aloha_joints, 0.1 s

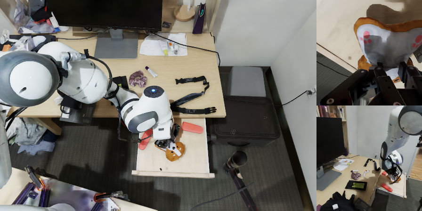R joints 16 51 -39 -125 33 158 77, 405 -316 6, -21 -28 -94, 86 -52 -4, 26. Camera 136 -326 928, 43 11 -89, 25 -97 0
[0.275, 0.899, -0.689, -2.190, 0.572, 2.762, 1.341, 0.29]

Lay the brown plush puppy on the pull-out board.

[0.238, 0.960, -0.655, -2.124, 0.588, 2.778, 1.366, 0.00]
